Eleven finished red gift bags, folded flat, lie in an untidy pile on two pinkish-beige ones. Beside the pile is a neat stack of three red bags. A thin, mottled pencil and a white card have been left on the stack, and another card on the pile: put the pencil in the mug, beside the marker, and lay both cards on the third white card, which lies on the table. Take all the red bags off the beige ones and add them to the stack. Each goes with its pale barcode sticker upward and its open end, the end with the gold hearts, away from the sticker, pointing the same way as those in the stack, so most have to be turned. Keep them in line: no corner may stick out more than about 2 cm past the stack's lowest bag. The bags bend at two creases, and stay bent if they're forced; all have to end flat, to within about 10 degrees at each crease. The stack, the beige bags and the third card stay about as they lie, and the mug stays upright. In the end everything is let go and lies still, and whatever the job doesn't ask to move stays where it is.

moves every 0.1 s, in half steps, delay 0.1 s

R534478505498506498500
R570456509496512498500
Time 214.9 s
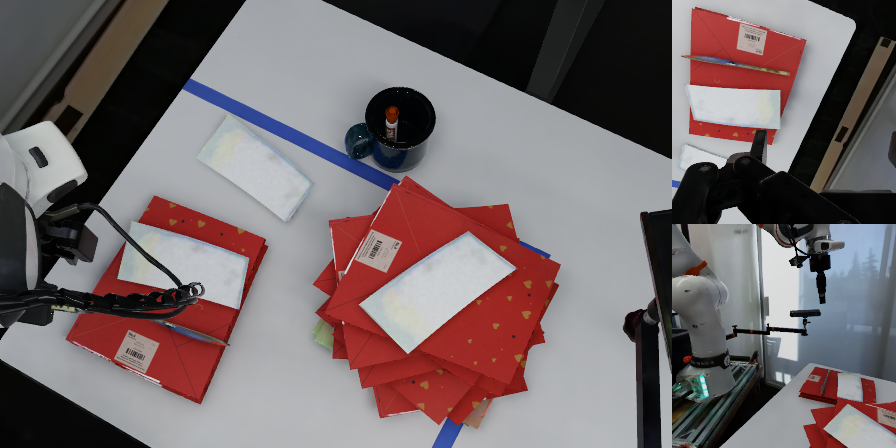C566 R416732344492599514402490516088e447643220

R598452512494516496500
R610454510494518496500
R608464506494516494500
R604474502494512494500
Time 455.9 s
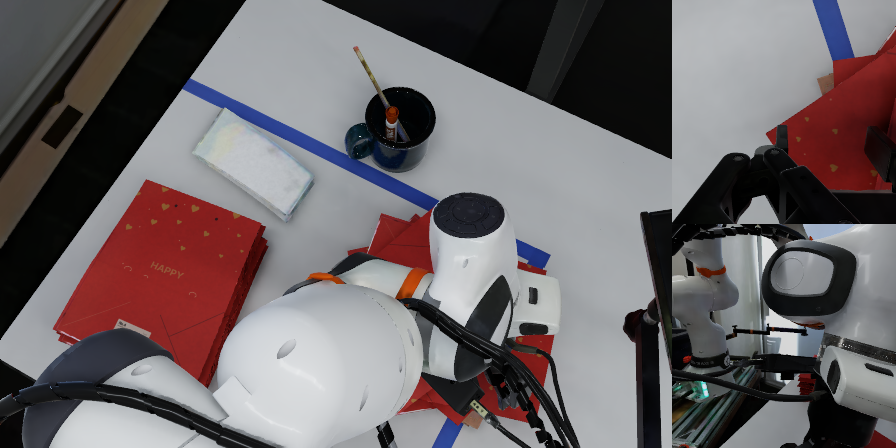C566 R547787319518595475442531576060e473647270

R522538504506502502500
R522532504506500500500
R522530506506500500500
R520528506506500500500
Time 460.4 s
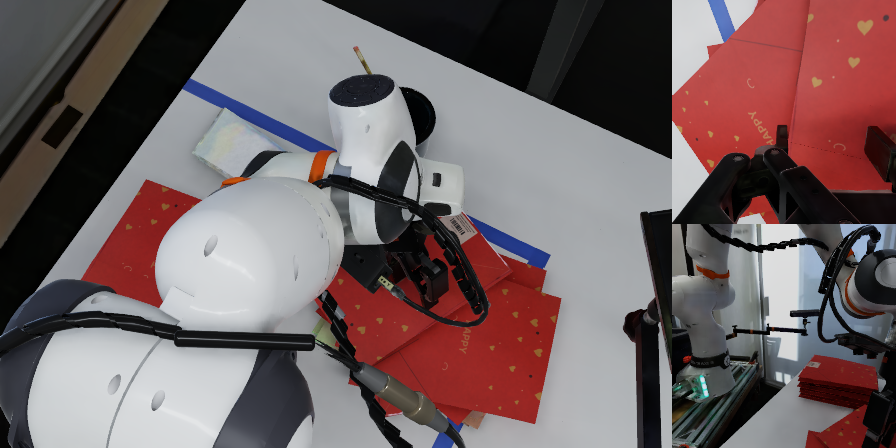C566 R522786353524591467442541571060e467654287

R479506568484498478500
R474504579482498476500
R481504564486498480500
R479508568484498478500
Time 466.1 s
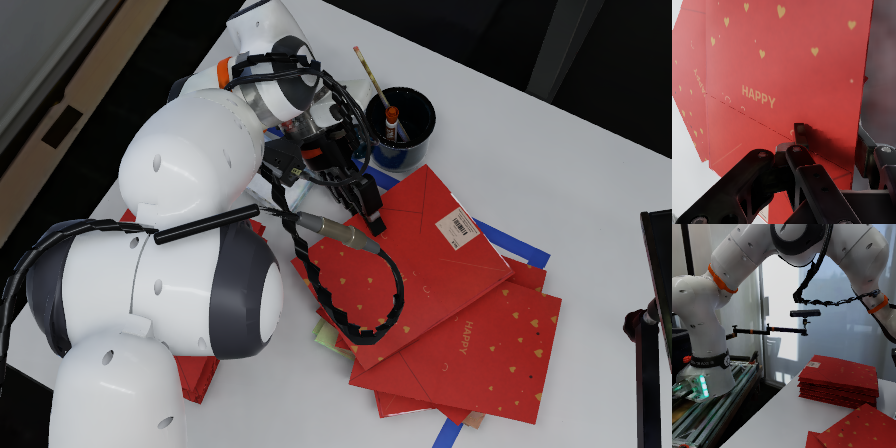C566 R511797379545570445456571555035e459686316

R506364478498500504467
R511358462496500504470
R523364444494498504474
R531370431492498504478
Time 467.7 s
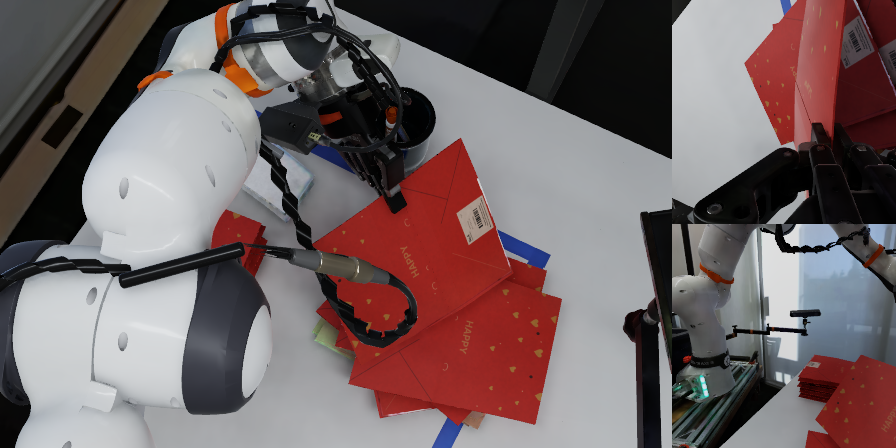C566 R517760370544571445455570555010e459664301

R504500504
R504504504
R502506502
R502506502
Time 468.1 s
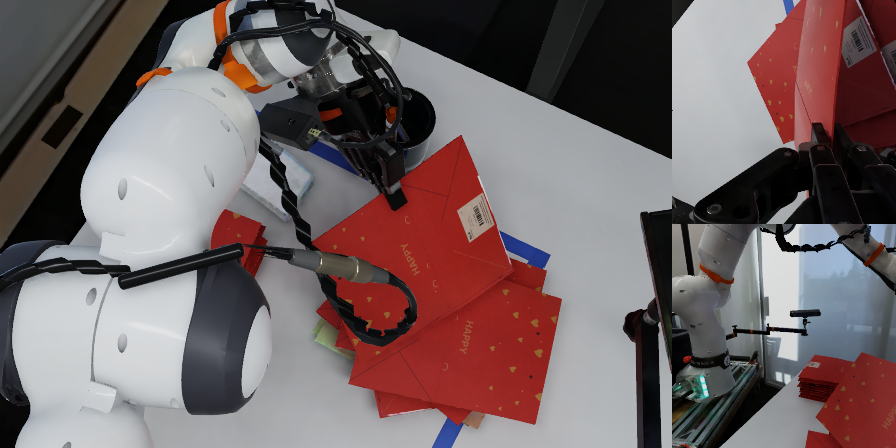C566 R517759370544571445455570555010e459664301

R502506502
R502506502
R502506502
R502504502
R502502504
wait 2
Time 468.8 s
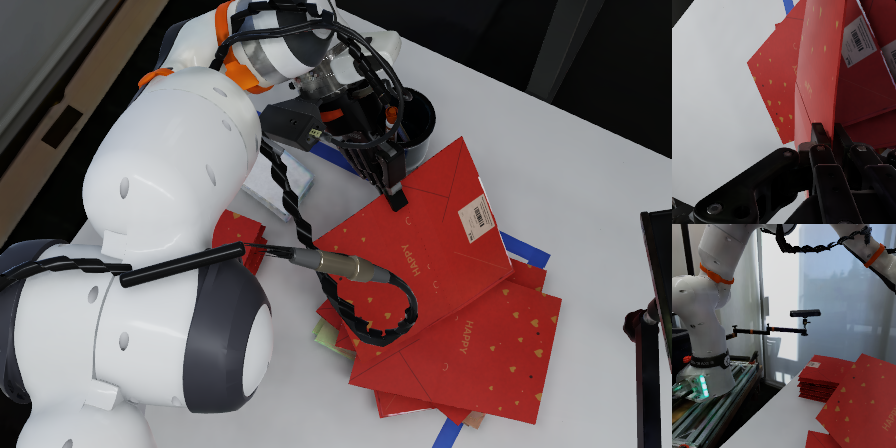C566 R517759370544571445455571555010e459665301

hold
hold
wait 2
R494482496500516500491
R490464494500532500491
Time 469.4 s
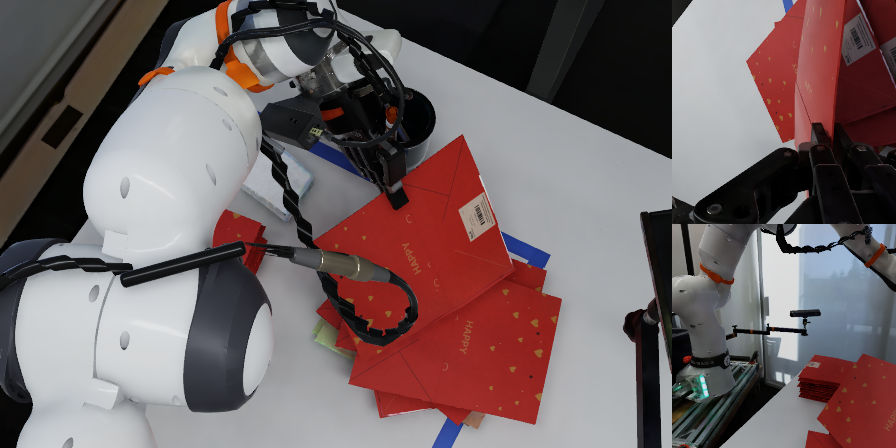C566 R517759371544571444456571555010e459665302

R480454496502548500491
R470454499504556500491
R460460501504558500491
R454468501504560498491
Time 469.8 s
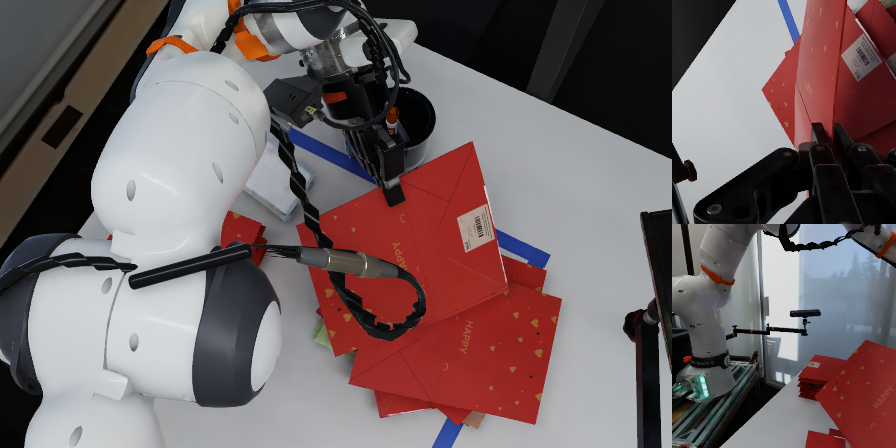C566 R514750368529570435469571563010e461668304

R448474501504560498491
R444478501502560496491
R442482499502560496491
R440484499502560496491
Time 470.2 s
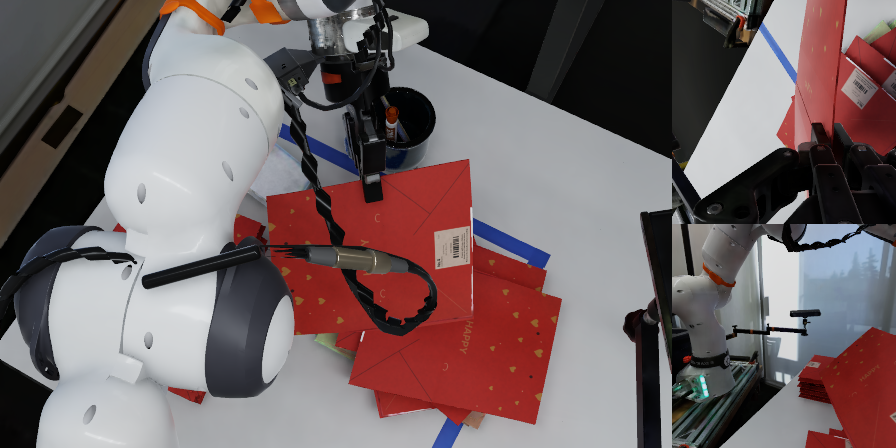C566 R508746366513570430486571569010e463671306

R438488497502560498491
R438488495502560498491
R438490493502562496491
R436490493502562496491
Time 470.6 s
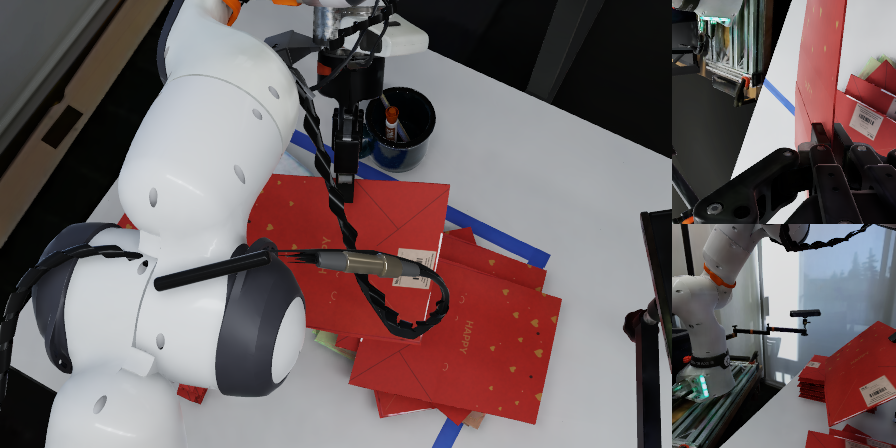C566 R498743365491570429508571570010e465673307

R434490489502562496491
R430486485500562498491
R428486479500562498491
R425484473500562498491
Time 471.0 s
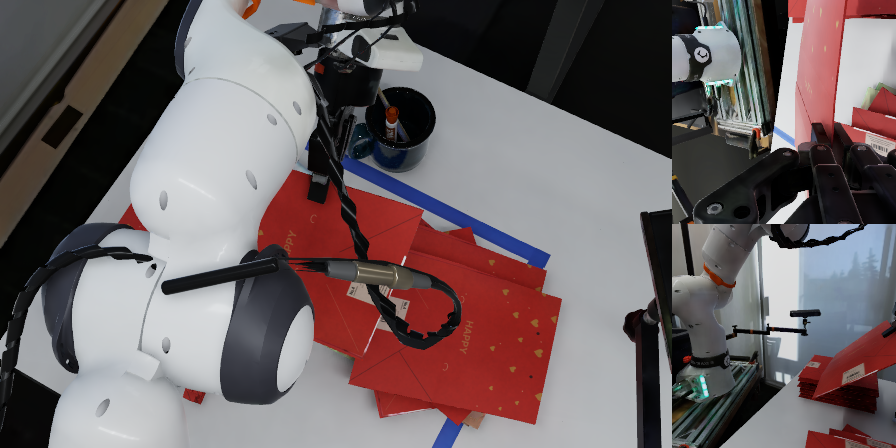C566 R491743365475570433525571566010e467672306

R423488472502564498491
R423492474504564498491
R421496474504566498491
R421500472504566498491
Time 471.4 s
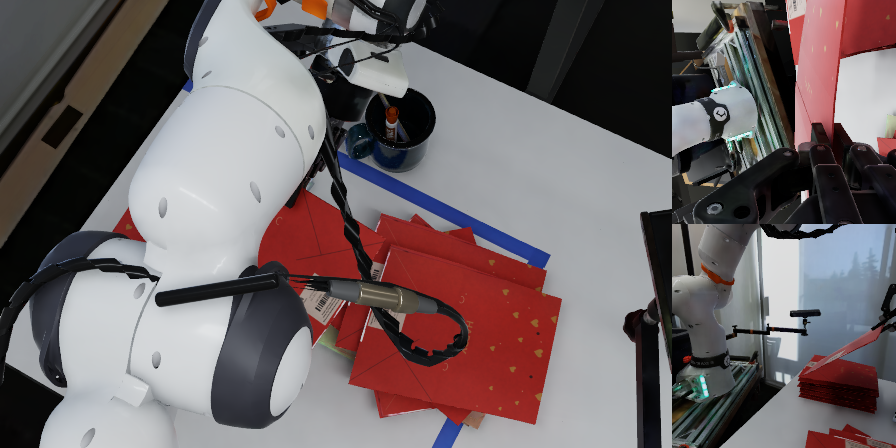C566 R482742363458569441542572555010e466666300

R419502472504566498491
R419504472502568498491
R417504470502568498491
R419506470502568498491
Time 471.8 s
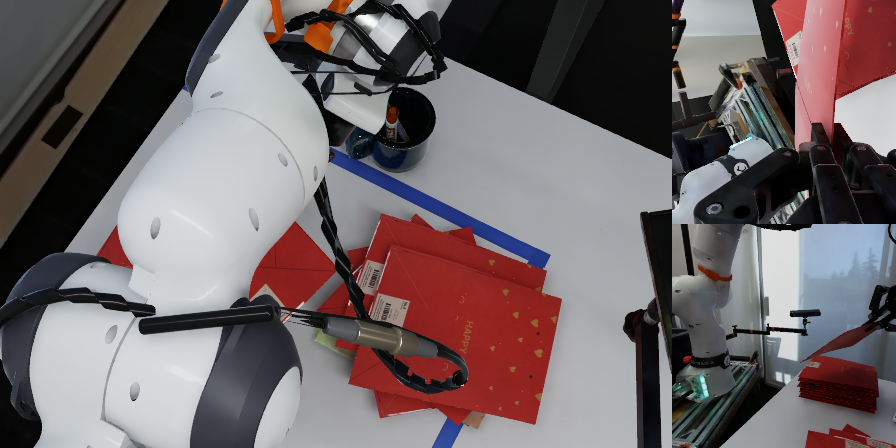C566 R473743361444570455556572542010e465657291

R419506470502568498491
R421506470502568498491
R423508470504570498491
R425510469504570500491
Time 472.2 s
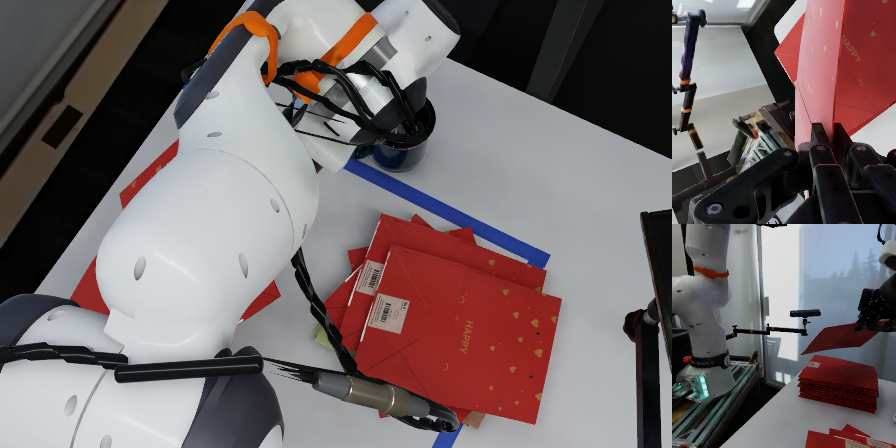C566 R464745360435570472566571525010e462649280

R427514469502570500491
R429516469502570500491
R447510473502554500491
R453510475502550500491
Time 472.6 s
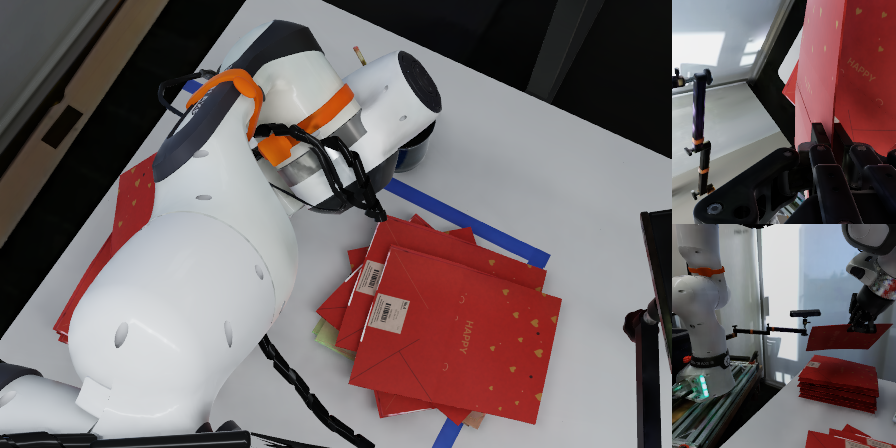C566 R455748357430571491571570506010e460644267

R460510481502548500491
R464512485500548502491
R472508487500538502491
R480508488500534502491
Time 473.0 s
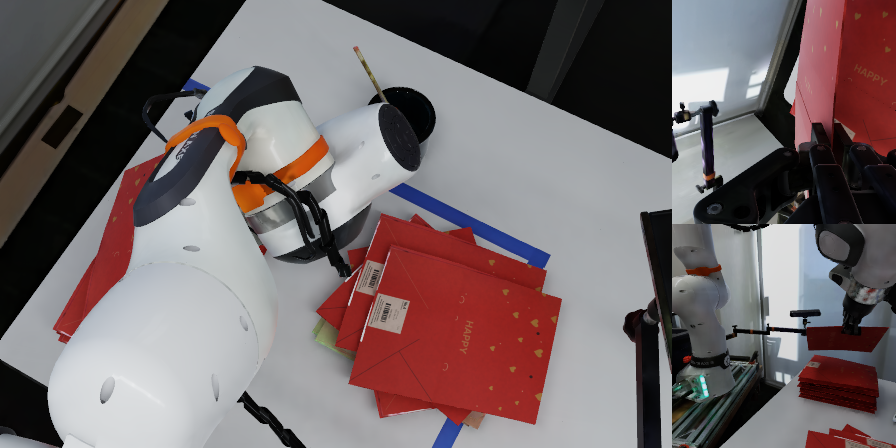C566 R450751356430571503571570494010e459641258

R486508492502532500491
R486508494502534500491
R486510494500534500491
R486510492500532500491
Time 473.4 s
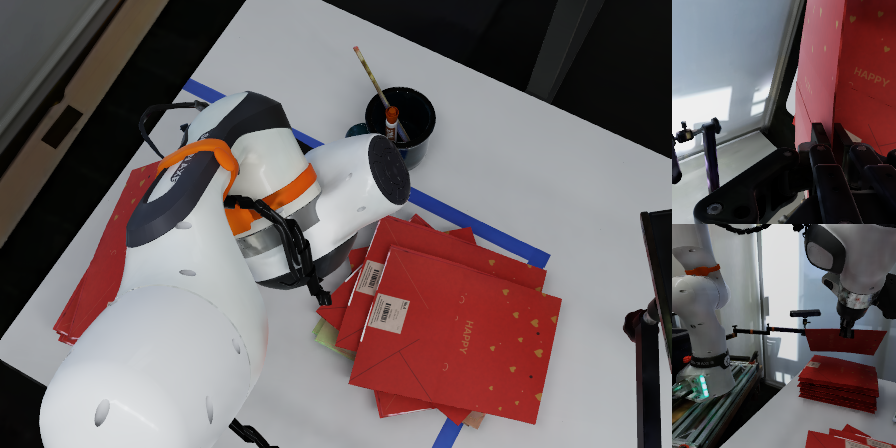C566 R448754355431571511570570486010e458641254

R488508492500532500491
R492502492500526502491
R494496494500522502491
R498492496502518502491
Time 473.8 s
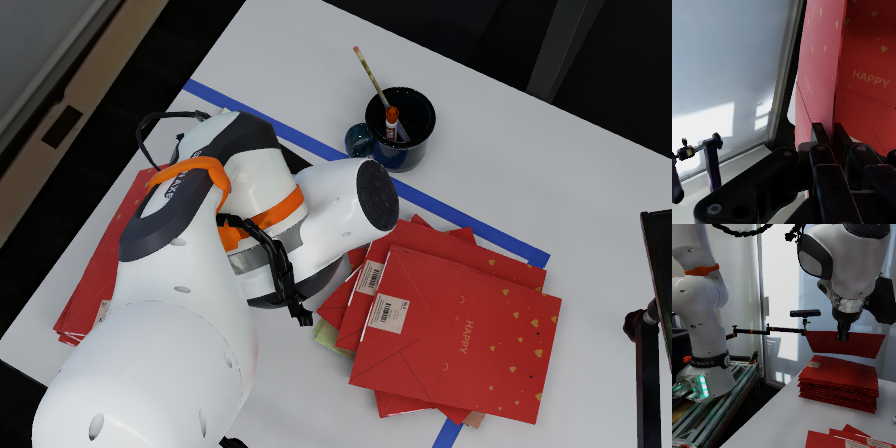C566 R447756355431571515569570482010e458640253

R500492498502516500491
R500492496502514500491
R498492496500514500491
R498492494500512502491
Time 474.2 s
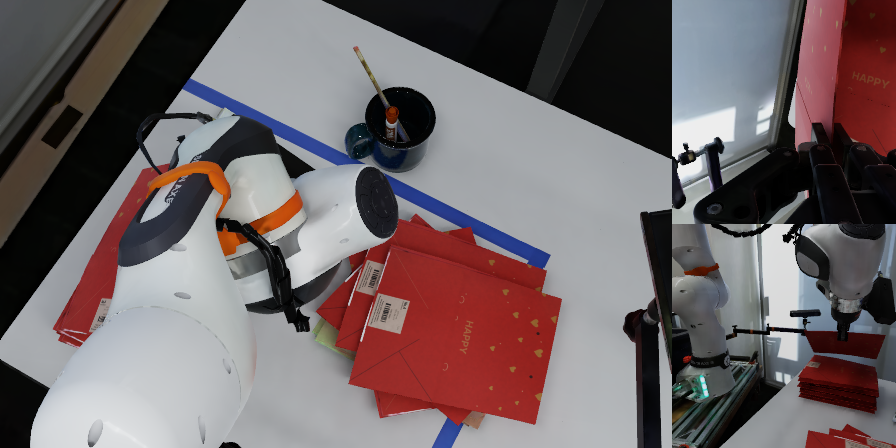C566 R447756355432571518568570480010e458640251

R498492496500508502491
R500494496
hold
hold
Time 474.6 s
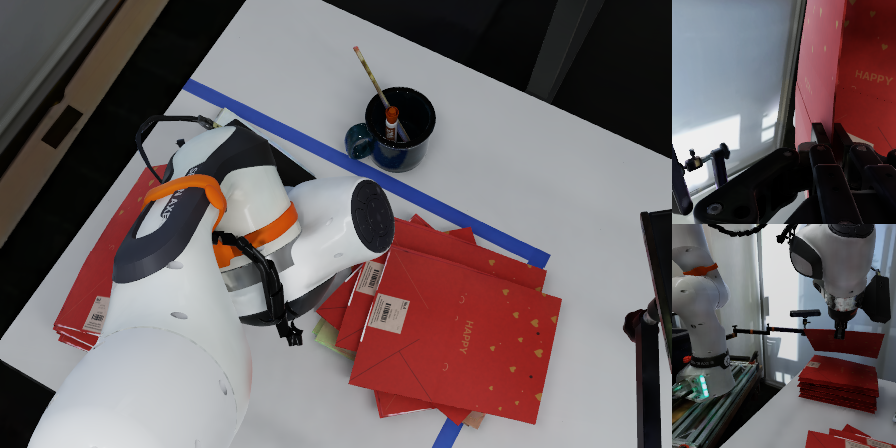C566 R447754354432571521567571477010e457640248

R502504504
R500504504
R500504504
R502504504
R502504504
R502504504
R502504504
R506528504
R510550502
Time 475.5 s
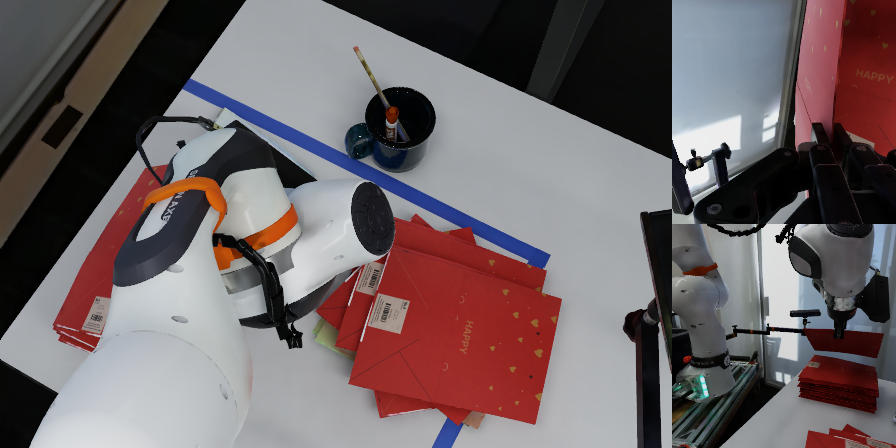C566 R447754354432570521567571477010e458640248

R528568495
R544580487
R542564487
R548568485504496498490
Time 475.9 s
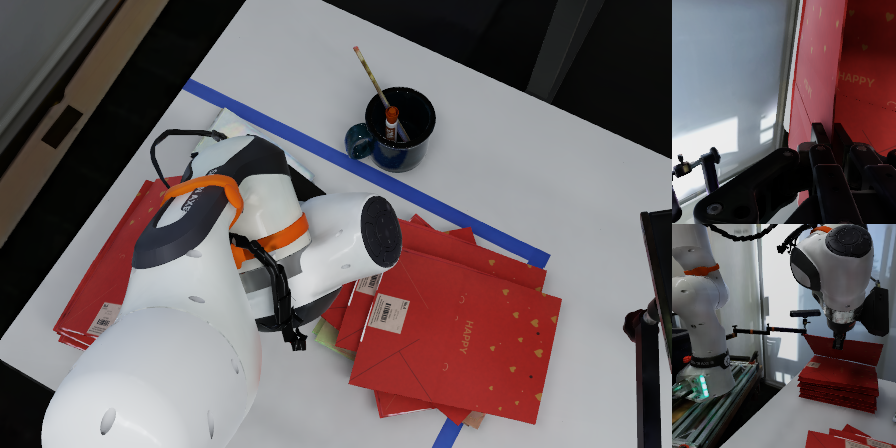C566 R449762353432570521565571475010e458640253

R558582481504494494490
R556582483502494492490
R554600483502494492519
R548612483500494490518
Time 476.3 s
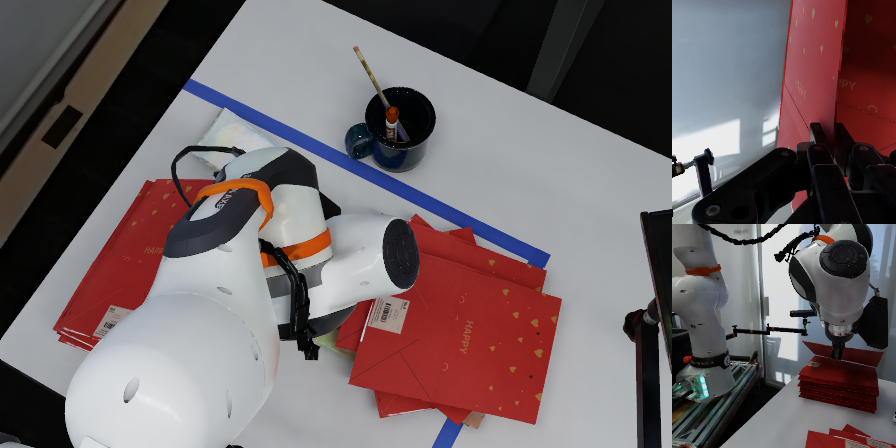C566 R453768352430568523564573477014e459642260

R530612489500494490523
R506600498500494494516
R492560506502494498513
R490528510504494498505
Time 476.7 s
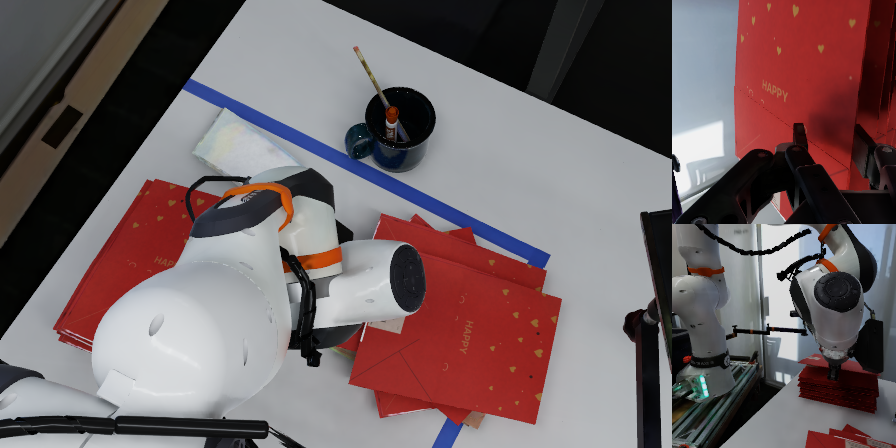C566 R457781350433571522566571476038e460644268

R500506510504494500516
R510496506504494500512
R526492497504496500515
R540492487504496500506
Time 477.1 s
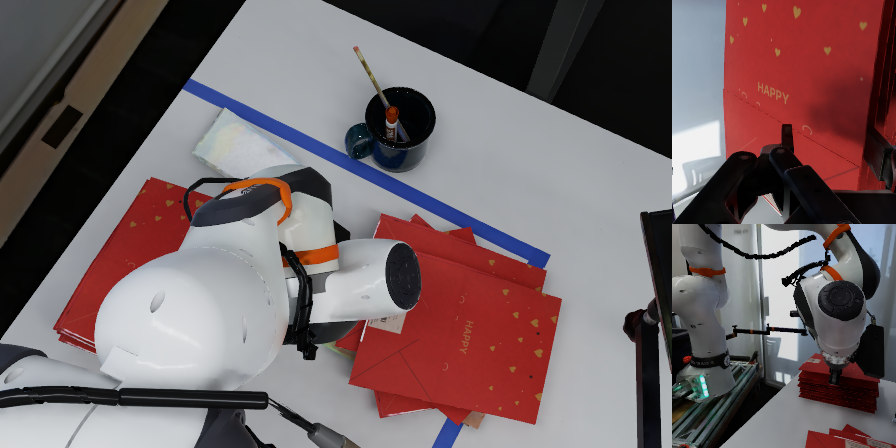C566 R457784351433571522567570476055e460645272

R548472481504494500505
R550452475502492502500
R538410477502492502500
R528374479502494504500
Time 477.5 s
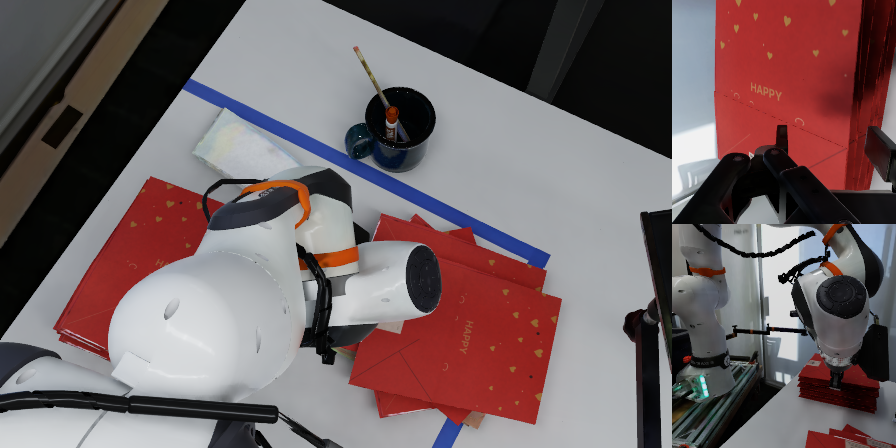C566 R463782350434572522568569476060e461645270

R512388482502496504500
R502418482
R496454478
R491480472496496504500
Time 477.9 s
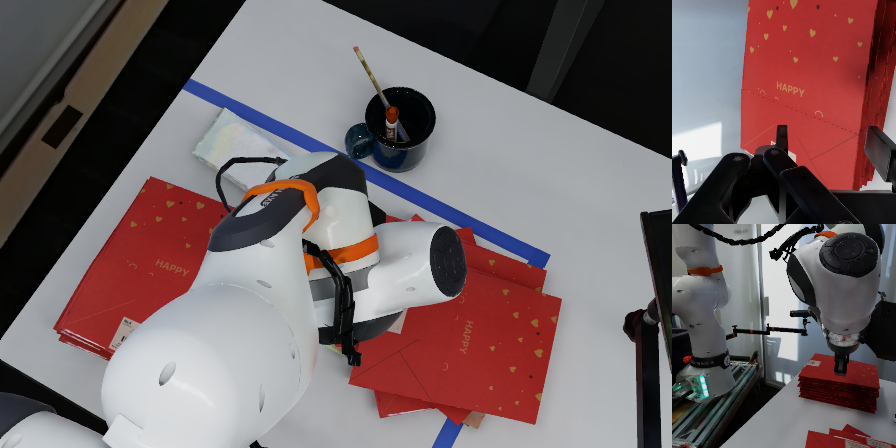C566 R467769351434571524568570478060e462642261

R491492470496494502500
R493492472496494502500
R496490480
R498488488
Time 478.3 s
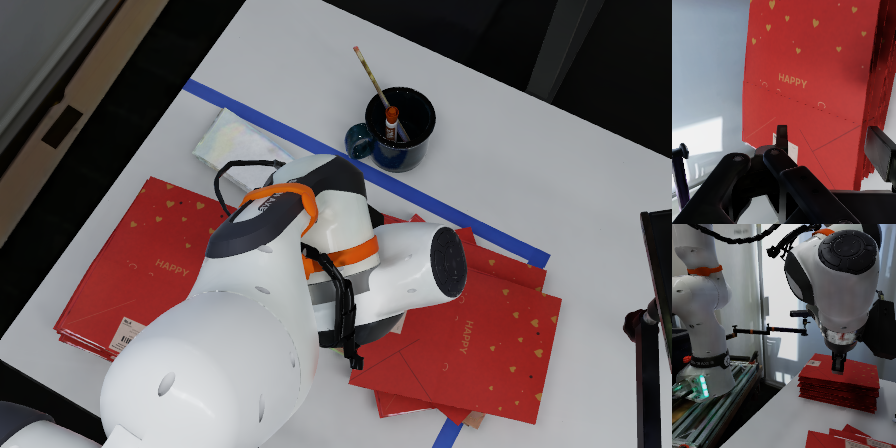C566 R466768349433571521568570478060e461642259

R498490494
R498494498
hold
hold
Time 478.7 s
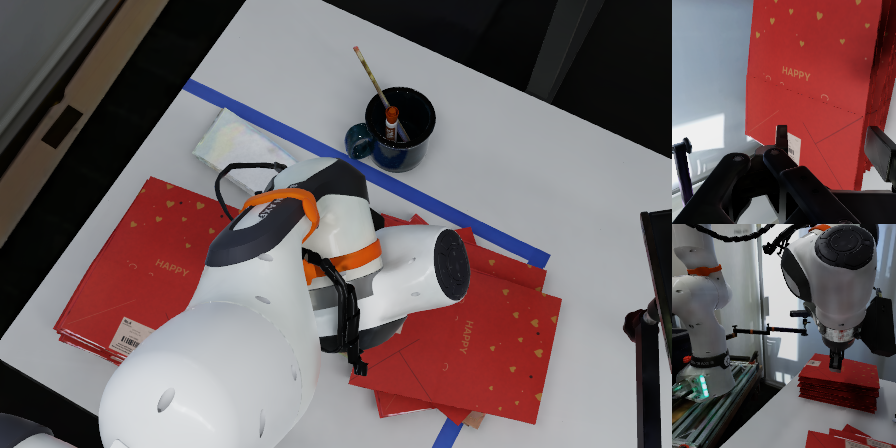C566 R466767347433571521568571479060e461641258

R500504502
R500504502
R502504502
R502504502
R502504502
R502504502
R502504502
R502504502
R526488509506490490500
R550474517510480480500
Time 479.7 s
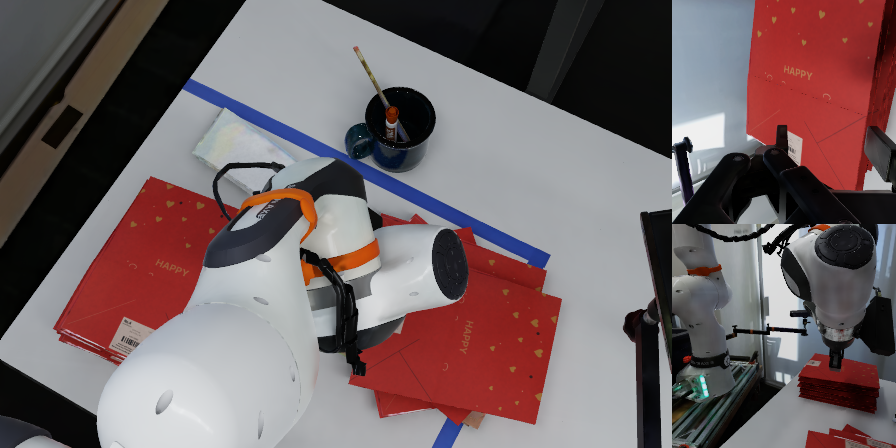C566 R466767347433571521568570479060e461641257

R577470526515470472500
R591468536519466468500
R569476529518472476500
R571486529518470476500
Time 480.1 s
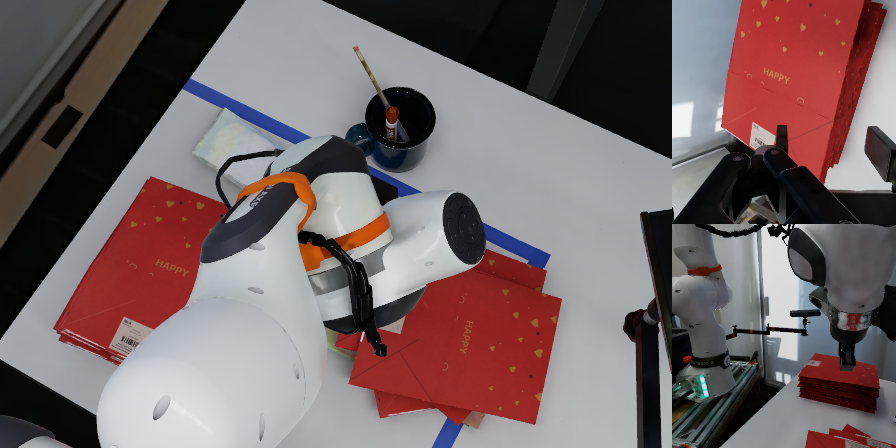C566 R475763350440578517578562491060e462641257

R579496528517466474500
R565502525514472480500
R575508531514470476500
R585512532515468474500
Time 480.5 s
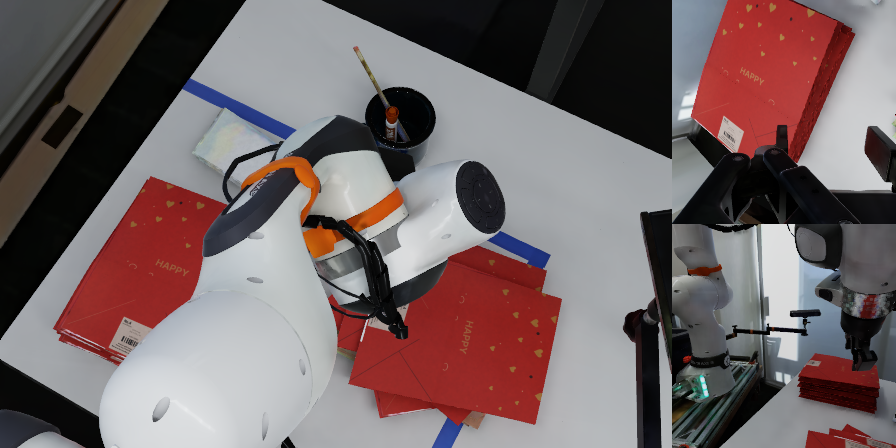C566 R484760352447584515585553505060e462642258

R571514529512472478500
R577514530514470476500
R585516534515466472500
R571516529512472478500
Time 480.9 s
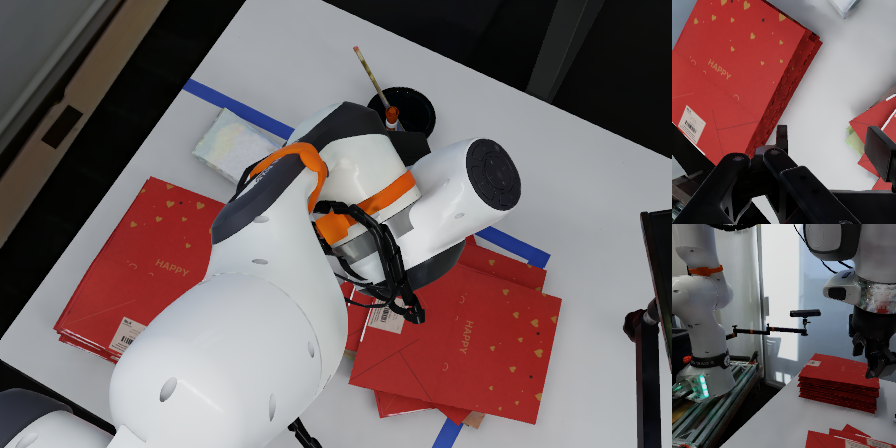C566 R494761355456588515589542519060e463642261

R577518530512470476500
R585520532513466472500
R571518529512472478500
R575520531512470476500
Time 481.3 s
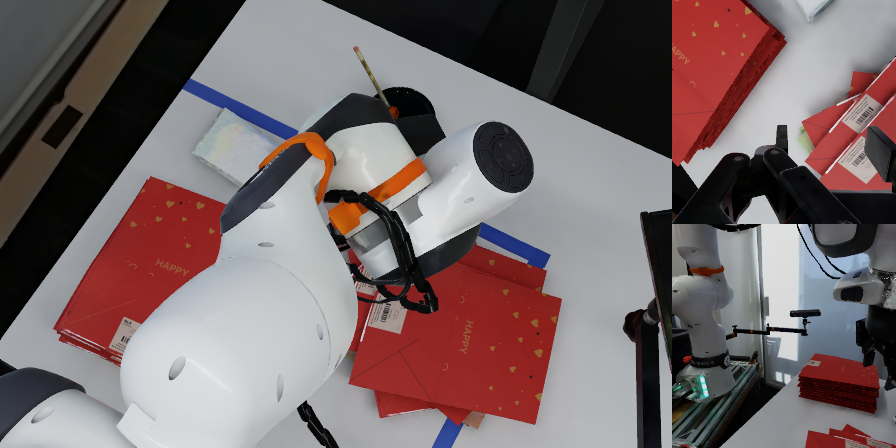C566 R504762359465592515590529532060e464643265

R585524532513466472500
R569522529512472478500
R575526529512468476500
R583530530513466472500
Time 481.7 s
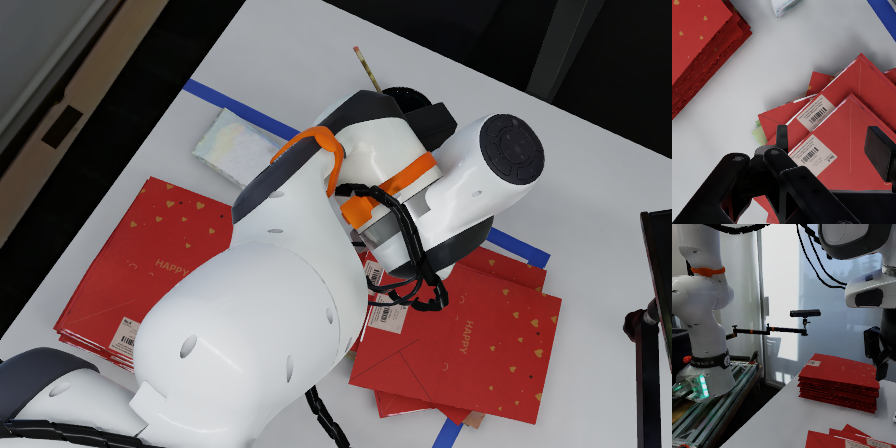C566 R515764362474595518588515545060e465645269

R569526527510470476500
R573530529509468474500
R581534530511466472500
R567530527510472478500
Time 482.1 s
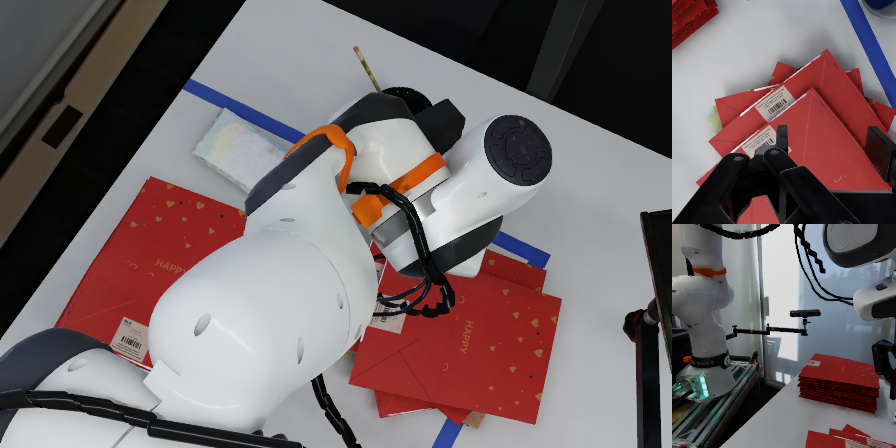C566 R525766366484597521582501557060e467647272

R571538527510468476500
R575542533511466472500
R559536531512472478500
R561546535512470478500
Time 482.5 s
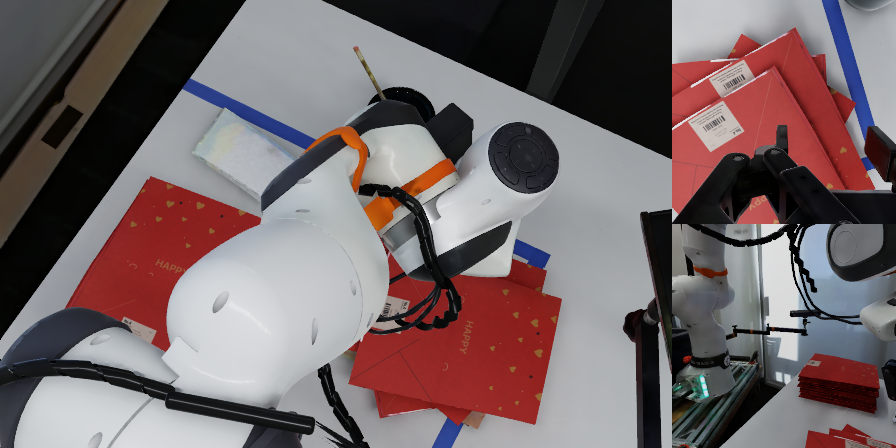C566 R534769367493597523575490566060e468649276

R567552537513466474500
R553544533512472480500
R555558531512470478500
R559566533513466474500
